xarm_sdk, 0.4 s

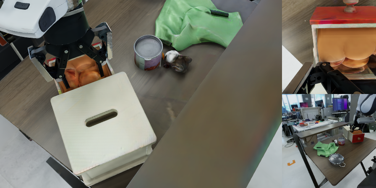R 661 -93 92, 21 -10 -97, 40 92 0, 64. Camera 923 -218 562, -30 33 -89, 74 68 0
arm.set_servo_cartesian([660.7, -93.1, 92.4, -179.7, 13.6, 156.3])
arm.set_gripper_position(625)

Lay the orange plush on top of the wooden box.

arm.set_servo_cartesian([661.1, -92.9, 92.1, -179.7, 13.6, 156.3])
arm.set_gripper_position(233)
